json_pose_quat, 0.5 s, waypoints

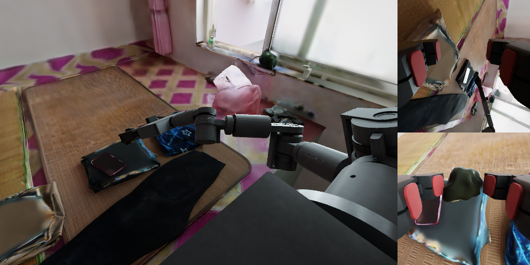R 845 -236 129, 79 32 -53, 23 -95 -22, 59. L 741 484 243, 64 -58 -50, 37 -34 87, 106. Base. Head -40 40. Camera 120 -37 705, 59 -49 -64, -64 -77 0
{"right": {"position": [0.845, -0.236, 0.129], "rotation": [0.154, -0.872, -0.052, -0.461], "gripper": 0.059}, "left": {"position": [0.741, 0.484, 0.243], "rotation": [0.455, 0.792, 0.350, 0.205], "gripper": 0.106}, "base": [0.000, 0.000, 0.000], "head": [-0.699, 0.700]}

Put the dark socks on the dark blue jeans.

{"right": {"position": [0.854, -0.209, 0.060], "rotation": [0.161, -0.870, -0.077, -0.460], "gripper": 0.048}, "left": {"position": [0.741, 0.484, 0.242], "rotation": [0.456, 0.792, 0.351, 0.205]}, "base": [0.000, 0.000, 0.002], "head": [-0.698, 0.701]}
